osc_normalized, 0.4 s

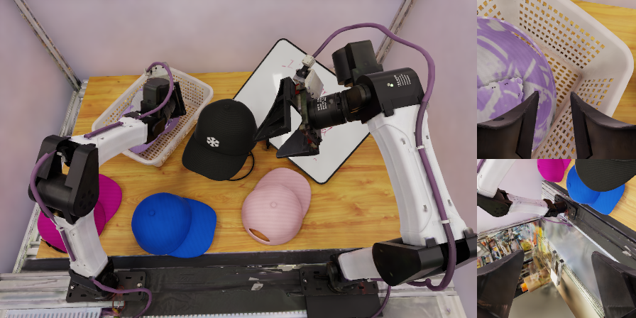R 219 -116 364, 12 84 -53, 7 -54 -84, 85. L 532 147 121, 88 -5 -47, 2 -99 15, 37. Camera -84 -48 847, 49 0 -87, -3 -100 -1

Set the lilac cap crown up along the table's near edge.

[0.000, -0.004, 0.002, 0.007, 0.001, 0.003, -0.99, -0.002, -0.001, -0.001, 0.000, 0.000, 0.000, 0.16]
